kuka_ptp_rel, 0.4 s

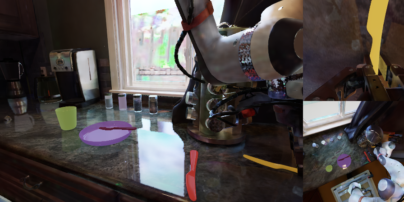R joints -61 37 6 -108 -23 155 65, 386 -563 15, 2 -22 -97, 98 -20 7, 15. Camera -36 -393 252, 88 41 -23, 42 -91 -3

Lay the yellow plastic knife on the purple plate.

PTP_REL {A1 0.05, A2 0.01, A3 -0.04, A4 0.03, A5 0.04, A6 0.02, A7 -0.01}
GRIP(0.1)
